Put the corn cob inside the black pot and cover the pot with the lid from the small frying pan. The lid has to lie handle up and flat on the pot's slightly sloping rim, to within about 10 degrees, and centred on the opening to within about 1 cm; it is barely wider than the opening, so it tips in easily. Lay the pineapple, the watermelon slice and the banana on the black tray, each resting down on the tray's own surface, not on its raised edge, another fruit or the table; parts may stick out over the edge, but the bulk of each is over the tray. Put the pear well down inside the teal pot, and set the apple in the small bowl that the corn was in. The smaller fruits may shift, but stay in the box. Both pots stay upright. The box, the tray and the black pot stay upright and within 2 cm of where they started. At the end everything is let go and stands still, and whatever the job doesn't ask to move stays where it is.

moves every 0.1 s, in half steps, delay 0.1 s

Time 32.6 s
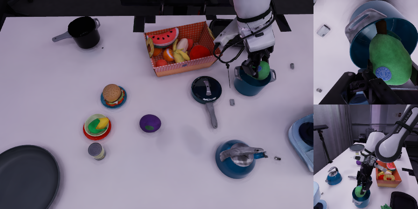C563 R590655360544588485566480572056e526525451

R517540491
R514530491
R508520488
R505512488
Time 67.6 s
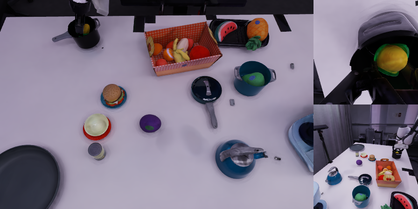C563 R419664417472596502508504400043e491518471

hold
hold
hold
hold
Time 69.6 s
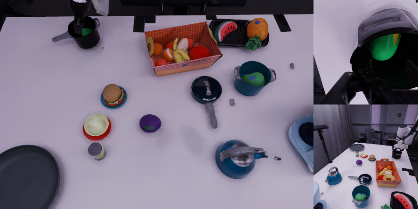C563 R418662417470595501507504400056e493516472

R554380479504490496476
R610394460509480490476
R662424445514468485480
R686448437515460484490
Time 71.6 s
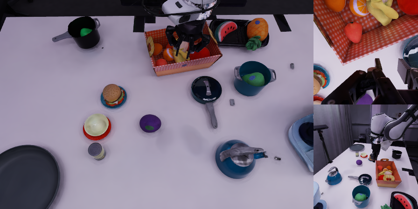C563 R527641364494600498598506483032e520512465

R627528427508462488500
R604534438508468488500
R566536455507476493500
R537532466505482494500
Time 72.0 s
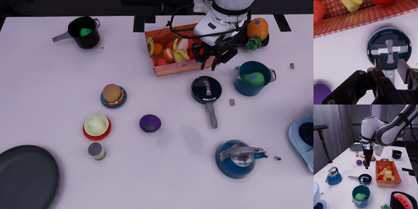C563 R544646356498600498600502498032e523519457

R515518478506488497500
R504504484506492497500
R502492489503494497500
R502488491504494498500
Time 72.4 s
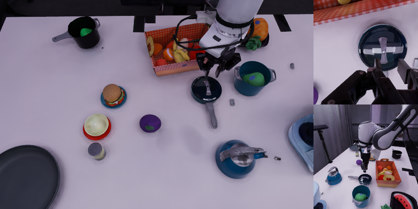C563 R546651354499600499600501501032e523523454

R503486494504494498500
R501486496504494498500
R503488497
R504494498
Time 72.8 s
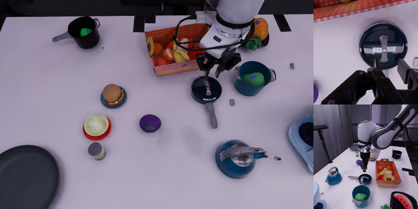C563 R546649353499600499600501503032e523523453

R504498501
hold
hold
hold
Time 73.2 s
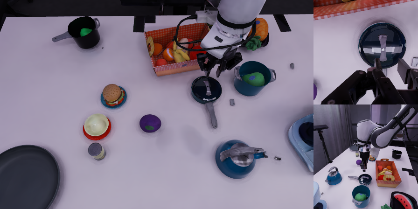C563 R546649353499600500600501504032e522523453

hold
hold
hold
hold
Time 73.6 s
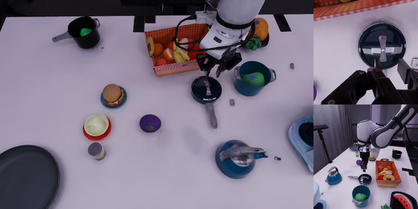C563 R546649353500600501600500504032e522523453

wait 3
R499512499
R500524497500496500500
R500548497500490500500
R500570492497484500500
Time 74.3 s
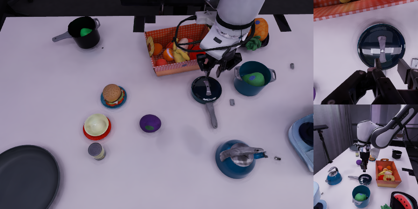C563 R547650354500600502600500505032e522525452

R500584489497488500500
R497590486496492502500
R492580485494494503500
R492568485493496505500
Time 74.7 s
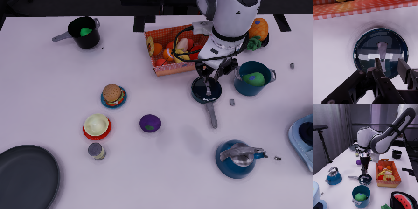C563 R547662355502600503600497509032e521529449

R492550485493496505500
R494536486493498505500
R492522485493498507500
R492514485493498507500
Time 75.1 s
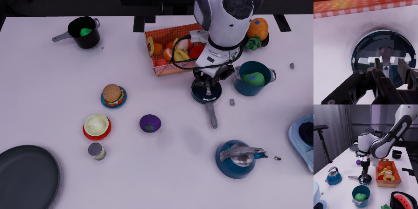C563 R547667355503600503599497510032e521533447

R492508485493498507500
R494508486495498506500
R492508488495498506500
R491508489495498506500
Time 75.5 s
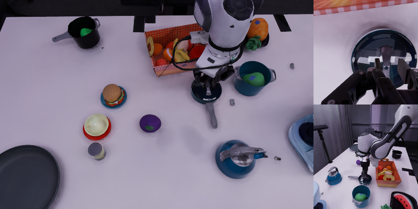C563 R547668354502600502599498511032e522534446

R495508490495498506500
R497506494
R500504497
hold
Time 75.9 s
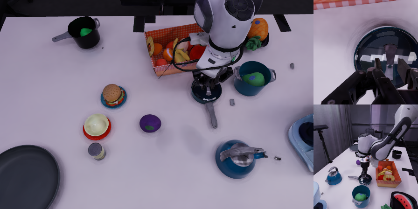C563 R546669353500600500599500512032e522534446

hold
hold
hold
hold
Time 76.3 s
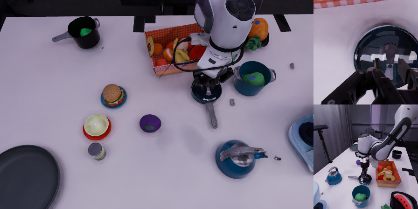C563 R546669353500600500599500511032e523534446

hold
R500498500501500499468
R500498500501500499468
R500498500501500499471
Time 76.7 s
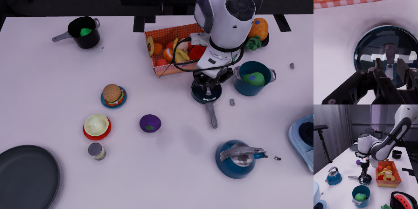C563 R546669353500600500599500511015e522534446

R500500503501500499481
R500500503501500499489
R500500503501500499489
R500500503501500499489
hold
R503500503
R503500503
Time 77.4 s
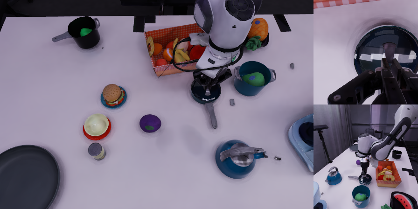C563 R546669353500600500599500511011e522534446

R503500503
R503488503
R503476503
R502454504
R500432506
R495402509
R491378513
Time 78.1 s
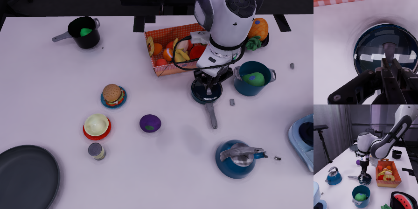C563 R546662351501600500599499510011e521530449

R471354525
R455338540
R429338560501498499490
R408344576
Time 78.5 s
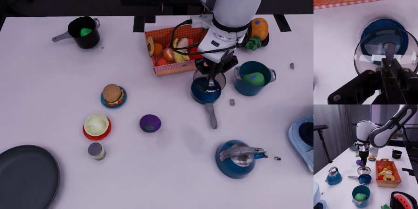C563 R542643351502600499600498510011e520522455

R386364591
R374382601
R367404606
R364420609503496500490
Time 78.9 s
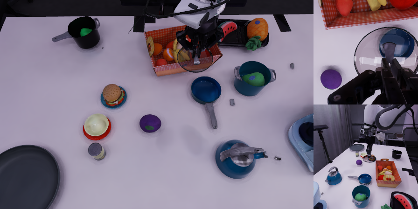C563 R524625360503600499599497510011e517510468

R363436610
R360446610501498499490
R356458609
R354464608499498499490
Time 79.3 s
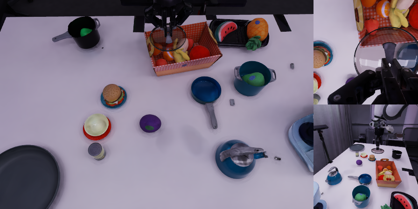C563 R502617372504600500599496510011e515503479

R354474605
R356480604
R357490602500498497490
R360496599
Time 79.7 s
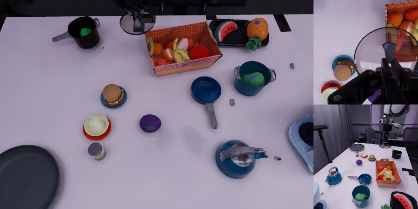C563 R478616385505600500599495510011e513500486

R360506596
R361512592
R364522589
R363530583498498496490
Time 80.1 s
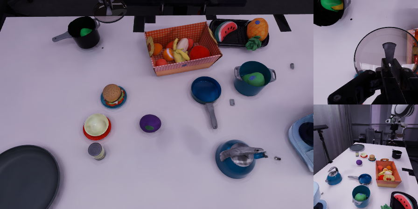C563 R455617399506600501599494510011e508500489

R364546576
R363558569
R372572553
R380582542
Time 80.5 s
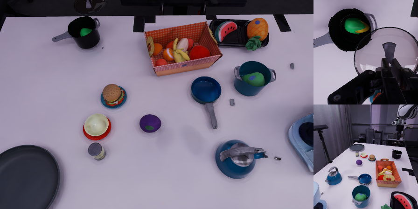C563 R436625413508600502599492510011e501502489

R408584524
R427582511
R452564499
R467548491
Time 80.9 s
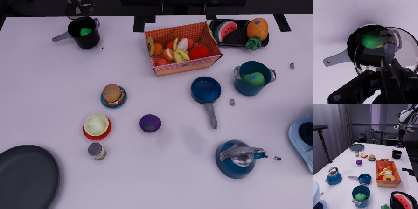C563 R425637418509600502599491510011e493507487

R478526488
R483508489
R484498491
R486494492
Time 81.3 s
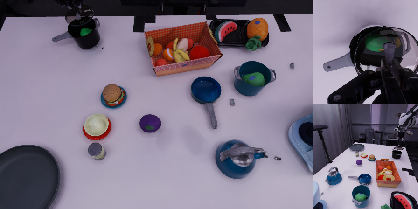C563 R424641417510600502599490510011e490510485

R486496492
R487496493
R490498496
R493498499
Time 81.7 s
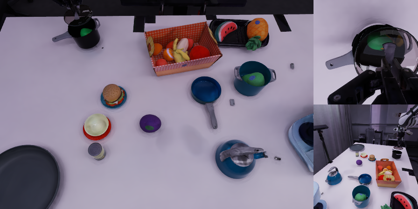C563 R423640417508600501599492511011e490510485

hold
hold
hold
hold
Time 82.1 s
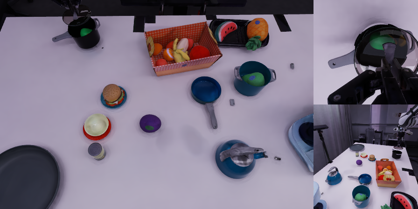C563 R422640417507600500599493511011e490510485

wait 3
R500510500
R500520500
R499536499500500497490
R498548496
R498558496
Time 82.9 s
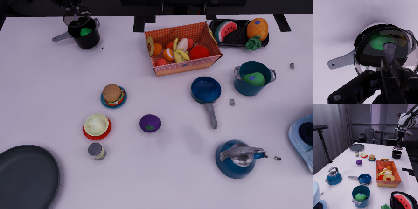C563 R423643417508600500599492511011e489511484

R496560496
R496554496
R496548496
R497536494
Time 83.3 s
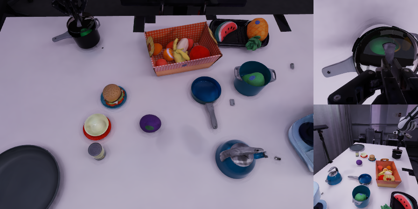C563 R423651417509600500599491511011e487514482

R497528494
R497518494
R498514496
R498512496
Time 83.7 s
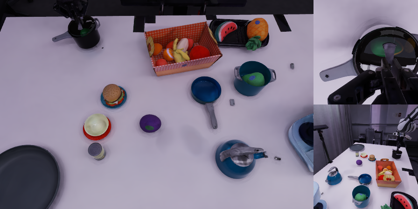C563 R423653417509600500599491511011e485515481

R497510497
R497506497
R497506497
R497504497
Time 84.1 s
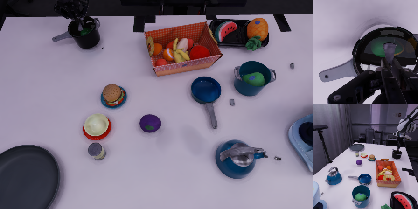C563 R423654417509600500599491511011e485516481

R499504499
hold
hold
hold
R500502500500500500515
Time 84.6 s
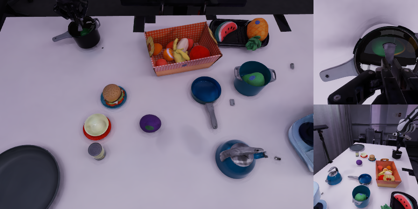C563 R422654416509600500599491511011e485516480

R501502501500500500515
R501502501500500500515
R500500500500500500506
hold
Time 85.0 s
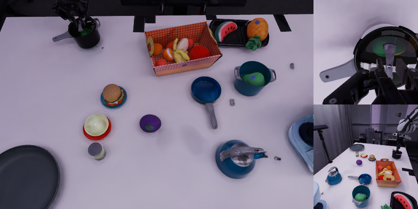C563 R422655416509600500599491511026e485516480

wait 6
R500484500
R497468500
R521438495499494499540
R546412494497488497540
R600404489497478494540
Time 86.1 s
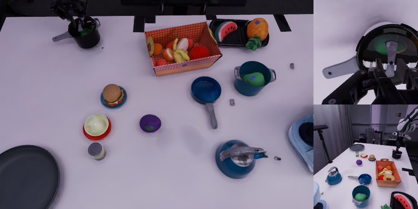C563 R423650414508600499599492515044e488513482

R645406487494472492540
R681426490494466489540
R698442495493462490530
R698460500493458490520
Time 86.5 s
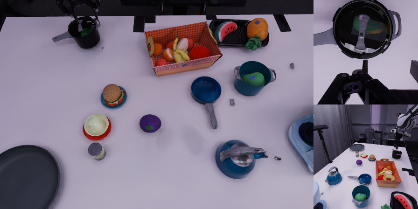C563 R445641407513599496594489532083e496507485

R694470502488456492510
R684478501487454493500
R680484500483452495500
R675488499481452497500
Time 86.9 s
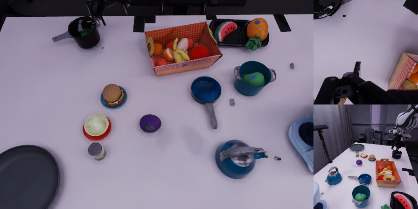C563 R469639404519598494585487552088e505502487

R674492497481452497500
R673496496482452499500
R670500496482454499500
R668504495482456499500
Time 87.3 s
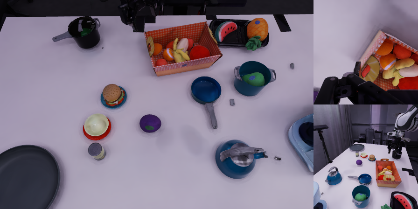C563 R496640399524596490569490572088e512499487

R667508493483458501500
R653512494485464502500
R643514493485470502500
R617518494487476502500
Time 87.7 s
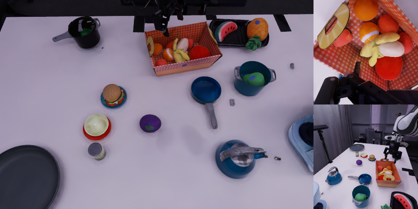C563 R523642396528595487551496586088e517499485

R597524495490482502500
R565526497494488500500
R542526498496494499500
R521518501
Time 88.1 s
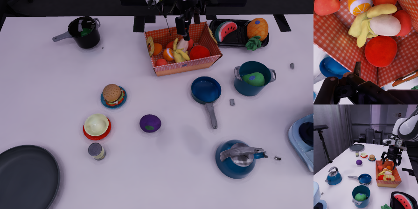C563 R534645395528595486546499589088e519500483

R509510502
R506504503
R504498501
R504496501
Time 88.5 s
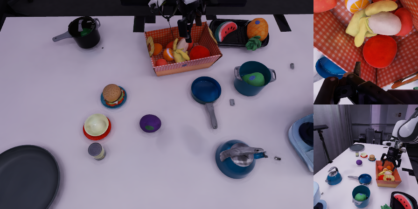C563 R534647395529595486545499589088e518501481

R504496501
R503496503
R502498504
R499498504
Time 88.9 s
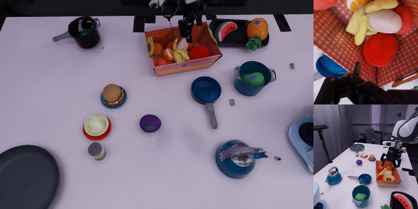C563 R535647394529595486545500589088e518501481

R497500506
R497500506
R497500506
R497498503
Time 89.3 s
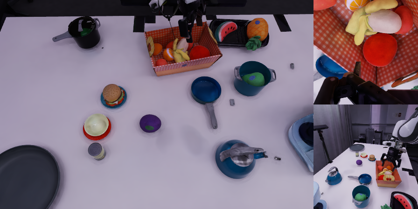C563 R535647395529595486546500589088e518501481

hold
hold
hold
hold
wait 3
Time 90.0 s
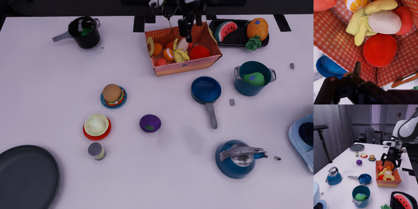C563 R535647395529595485546500589088e518501481

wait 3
R506512500501498501500
R510524495
R518546492499496504500
R525568485499494507500
R526588481499496507500
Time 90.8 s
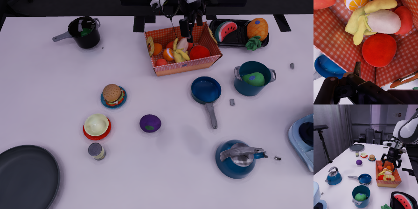C563 R537650395527595485543502590088e518503478

R527598479
R525600476
R520598472
R516588471
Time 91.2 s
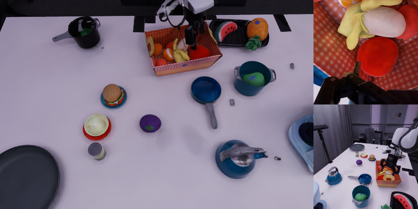C563 R540660395525596485541503591088e516507471

R513578471
R510564474
R508552477
R505540480
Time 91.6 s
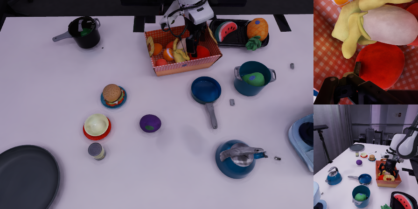C563 R542667393526596485542503591088e514513465

R504534484
R504528487
R504526487
R502526489
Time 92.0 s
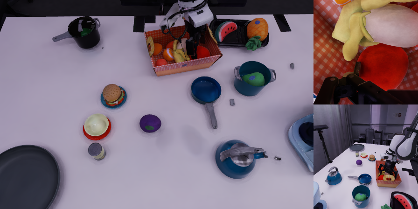C563 R542668393526595485542503591088e514514463

R502524489
R501524490
R501518493
R501510496
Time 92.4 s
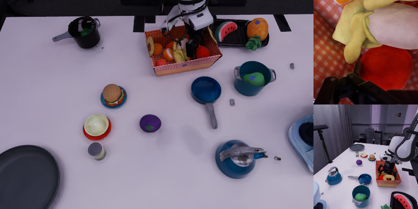C563 R542670391525596485543503590088e514516461

hold
hold
R499494501
R499494501
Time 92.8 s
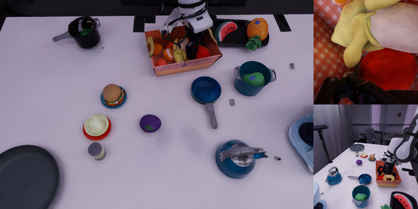C563 R542672391526596485543502590088e513517460

R499494501
R499494501
R499494501
R499494501
R499494501
R499494501
R499494501
R500494503
R499496504
R500498506
R502500507
